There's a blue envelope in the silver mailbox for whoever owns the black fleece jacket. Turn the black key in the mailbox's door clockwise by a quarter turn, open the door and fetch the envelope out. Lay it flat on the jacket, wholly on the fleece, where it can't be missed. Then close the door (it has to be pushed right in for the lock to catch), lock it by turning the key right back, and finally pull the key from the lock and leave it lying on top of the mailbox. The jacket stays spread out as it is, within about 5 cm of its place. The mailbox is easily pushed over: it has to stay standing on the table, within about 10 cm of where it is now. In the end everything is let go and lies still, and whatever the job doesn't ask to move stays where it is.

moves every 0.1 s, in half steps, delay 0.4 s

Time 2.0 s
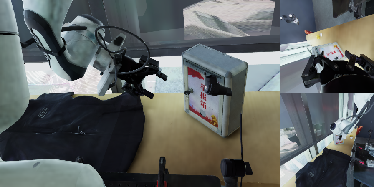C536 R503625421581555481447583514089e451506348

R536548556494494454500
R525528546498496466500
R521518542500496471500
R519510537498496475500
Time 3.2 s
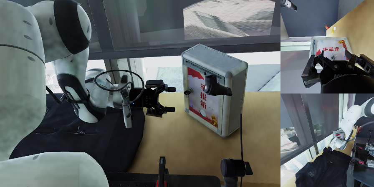C536 R515647433598509483491600501089e442546371

R503492519500498491500
R502488516501498494500
R502486514501498494500
R501486513499498493500
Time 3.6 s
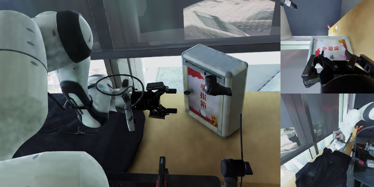C536 R516649434599504484496600500089e441552372

R501490512499498493500
R499496506
hold
hold
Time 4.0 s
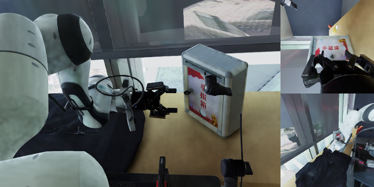C536 R517649435599502484498600500089e441553372

hold
hold
hold
hold
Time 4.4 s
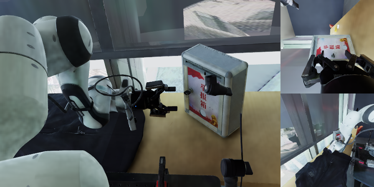C536 R516648436599499485501600500089e440555372

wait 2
R513500510501502503484
R526502520501502503484
R537504530501504503471
R545510536501504503480
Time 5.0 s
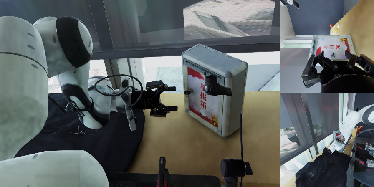C536 R517648436599499485501600500089e440555372

R549518537501504503468
R550522540501504503474
R536522532501502503483
R522520523501500503492
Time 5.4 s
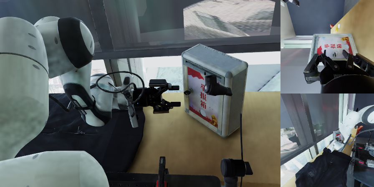C536 R519646439599499484501600500070e442556373

R509518515500498504460
R503516512500498504460
R502512510500498504464
R502512510502498505473
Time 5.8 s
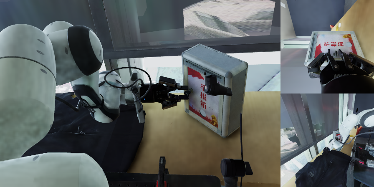C536 R525646442598498482502600499040e445561373

R504510506503500503482
R504506502501500503491
R504502502502500501495
R503502499502500501495
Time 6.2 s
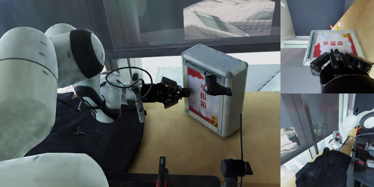C536 R526648444598499482501600499015e445563373

R503502499502500501495
hold
hold
hold
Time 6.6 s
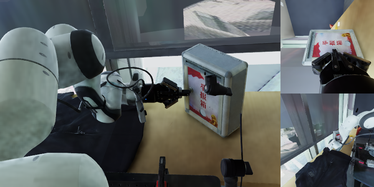C536 R526648444598500483500600500006e445563373

hold
R500504496513500510495
R498504495527500519495
R496504494538500528495
R492504488544502535495
R487504481545502537495
R482504477546504540495
R481502474544502539495
R480502471544502539495
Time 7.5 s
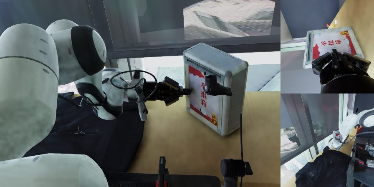C536 R527649446599507484495599512006e447560373

R478502470544502539495
R476502470544502539495
R476502470545502537495
R476502470545500537495
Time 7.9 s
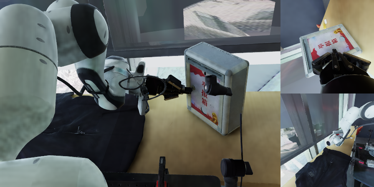C536 R528649448596526489480592535006e451548371

R476502470544500535495
R476502470544498535495
R476500470542500534495
R476500470542500534495
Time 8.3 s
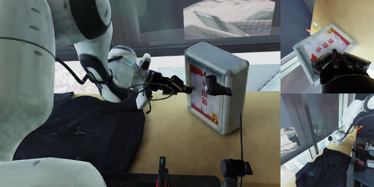C536 R528650448590544496465576555006e455536368

R476500470542500534495
R476500470543500532495
R476500470543500532495
R476500470543500532495
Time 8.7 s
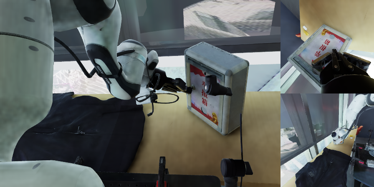C536 R528650448582557509454555570006e460527363

R478498470542500534495
R478498470542502534495
R471498463530492526495
R464498453518482519495
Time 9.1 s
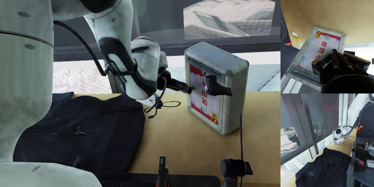C536 R527650449573565522447532579006e463521360

R458498442502474505495
R455498434490468493495
R452498430481464485495
R450498430478462481495e492456464
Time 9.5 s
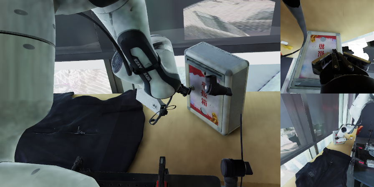C536 R526650448561568541441505580006e467518356

R461498441482474486495e494464469
R470498454489484491495
R478498466494492495520
R483498475495496496520
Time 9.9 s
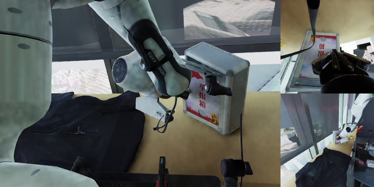C536 R522650443555568548428509569006e468515354

R484498477497496497518
R486492483497496497509
R490488489
R494484495
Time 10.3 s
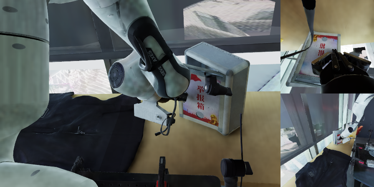C536 R520651439553569549423515562012e467512352

R499486497
R500492500
hold
hold
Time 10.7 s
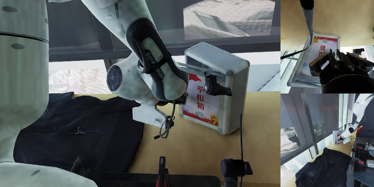C536 R518651437553569548422517561026e467512351

R499506502
R483482490502508501530
R468460479502516501530
R467456481504530502530
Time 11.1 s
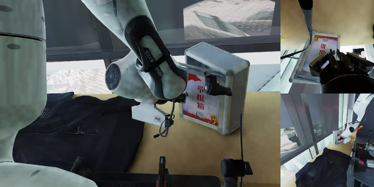C536 R518649436554569549422518561026e467510350

R468456488506540501522
R480468495508548501517
R489480500507552503509
R497490503507552503507
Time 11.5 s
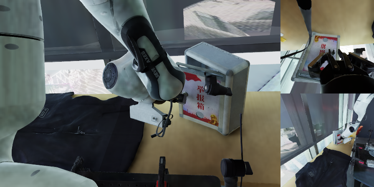C536 R516648435555569547425517564041e466509349

R499492506506554505505
R498494514506554505507
R495494520506554505500
R493498525507552503507
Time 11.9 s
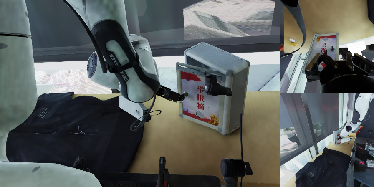C536 R513643435564568536441513580064e461506347

R494504528507552503505
R493512530507552503507
R492516532508554506500
R492516533508554506507
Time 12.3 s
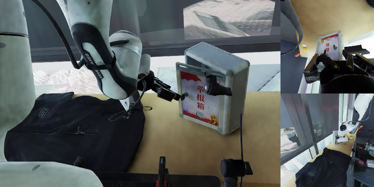C536 R512640434571568520465509593072e459506348

R492516533508554506505
R491516535509556504507
R491516535509556504500
R492520533509542504500
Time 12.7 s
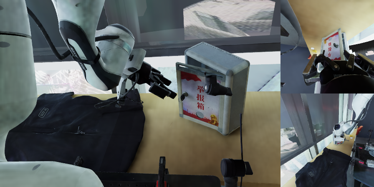C536 R512637435573568503491505599081e457508350

R491524531507526503500
R491526525505516502500
R492524518504510502500
R491520516504510502500
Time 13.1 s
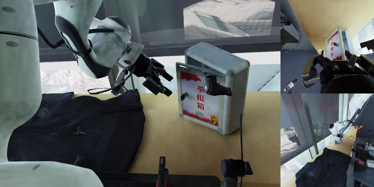C536 R512636437571570487516502599089e457513354

R491518516504508502500
R492516514504506502500
R495512511
R498506505
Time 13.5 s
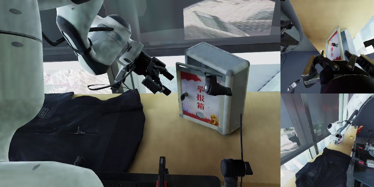C536 R512637438570570484521501598089e457515356

hold
hold
R503494499
R502496496
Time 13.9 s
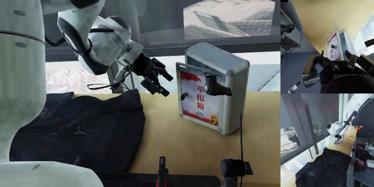C536 R510639440568571483524500597089e457517358

R502496496
R502496496
R502496496
R499498497
R499498497
R499498497
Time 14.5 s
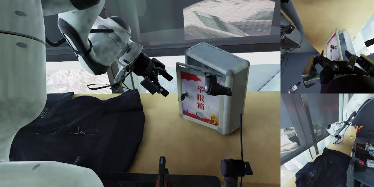C536 R510639441568571483525500597089e457518358

R499498497
R499498497
R520498496500504500500
R541498496500510500500
R547498488499512502500
R544498485499512502500
R518502464499506502500
R491502446
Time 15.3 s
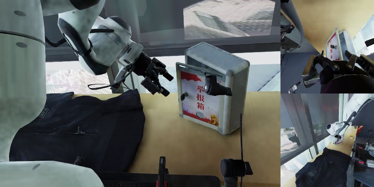C536 R512639440569571482526500597089e457518358

R475502423497492501500
R467498408500486500500
R469494407502480501500
R476490402504476500500
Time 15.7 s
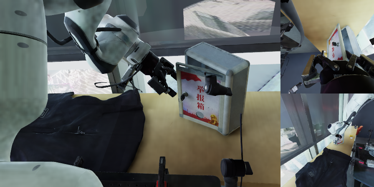C536 R517639437568571479531499595089e459518358

R484488399504476500500
R489488403504476500500
R498488403504476502500
R507488402504474502500
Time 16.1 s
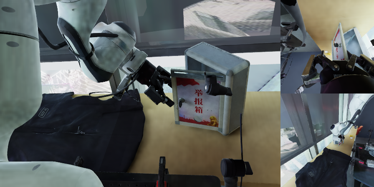C536 R513640425568570480527502596089e458511353

R510490408505476502500
R521490409505476502500
R528492412505476502500
R532492418505476502500
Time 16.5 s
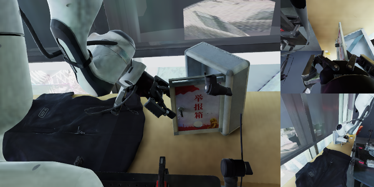C536 R513640411570570486517502599089e458503345

R540492421505478504500
R546492426505478504500
R547492434503478503500
R503494444503482503500
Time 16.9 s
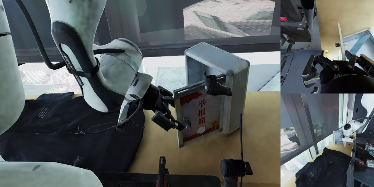C536 R517640398572570494507502600089e459497336

R456494456503486503500
R432494472504490502500
R421488511498482499500
R424482543492476494500
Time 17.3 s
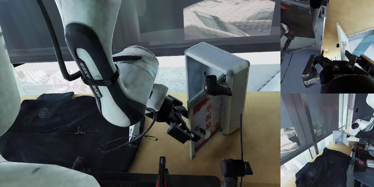C536 R525639386571570500498502600089e461493330

R443478573484472491500
R458478589478468490500
R475482596477468492500
R486488601474466490500
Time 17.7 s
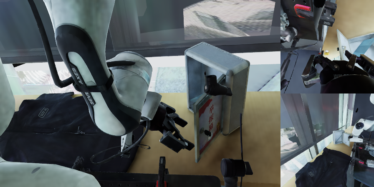C536 R517640382570571503493503600089e460491326

R491496603470464489500
R493504584474472490500
R494512581472470490500
R498514578468468488500
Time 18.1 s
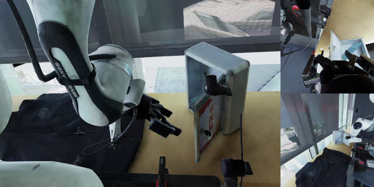C536 R510635393572569508479511597089e456491327

R504516574463464484500
R509516572462462483500
R511518568462462483500
R512518567460460482500
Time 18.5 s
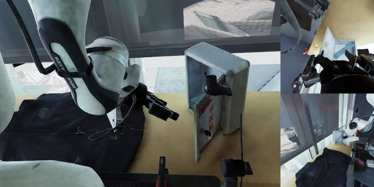C536 R508633404574567510466524591089e455493331

R514518567460458482500
R515516570460458482500
R514516567464458482500
R513514565468462483500e494532543
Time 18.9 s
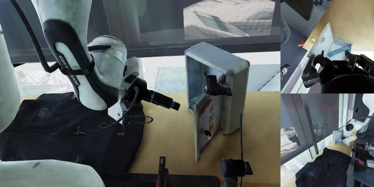C536 R510634411576563511454542578089e455496336

R510514557473466486500e494530539
R508512545482476487500
R507510543485478489500
R508510541484478491500
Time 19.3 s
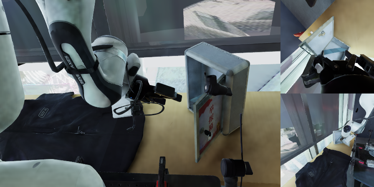C536 R511635417578561513445558560089e455499340

R510510542483478490500
R512510542483476490500
R511510540484478491500
R509510535489482491500
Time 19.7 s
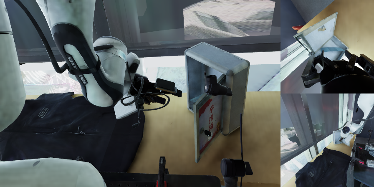C536 R512635421579559515442566548089e454501343

R507510529493486492500
R504510526496490494500
R505508524497490497500
R505508524497492497500
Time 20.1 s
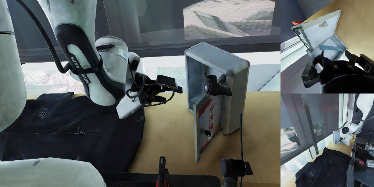C536 R513635424580558517441571539089e454502344

R505506522497492497500
R503508519499494497500
R503508512
R501506507
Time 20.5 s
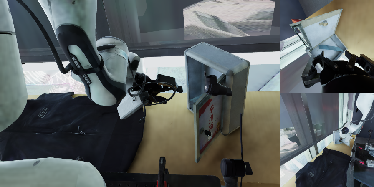C536 R513636425580557518441572536089e454503345

hold
hold
hold
hold
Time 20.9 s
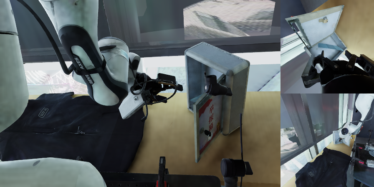C536 R513637427581556519441573534089e454504346

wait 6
R506500501488490497500
R513502506474480495500
R520504509462472492492
R525506513456468491492
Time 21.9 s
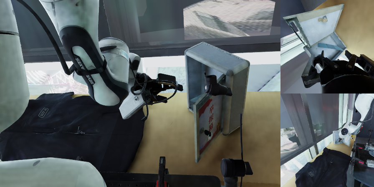C536 R514637428581556520441573534089e454505347

R527508519454466490490
R526512520454466490500
R525516522454464490492
R525518522452464490500
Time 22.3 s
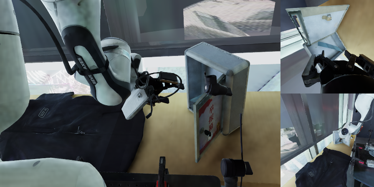C536 R515637428581556520441578521083e455505347

R526518525452464490493
R526518525452466490500
R525518527452464490493
R525518527452464490500
